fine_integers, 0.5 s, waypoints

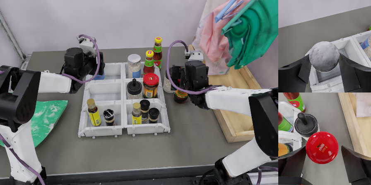R 395 -242 120, 89 -9 -45, -10 -100 2, 85. L 522 137 134, 92 -29 -26, -31 -95 0, 60. Camera -197 -7 765, 64 -4 -76, -6 -100 0
39529,-24239,12001,26206,-1149,16074,8464,52153,13667,13400,23290,-3639,17794,5955

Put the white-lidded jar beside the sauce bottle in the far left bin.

40000,-24006,12294,26081,-1220,16415,8638,52327,14078,13395,23235,-3606,17877,1877
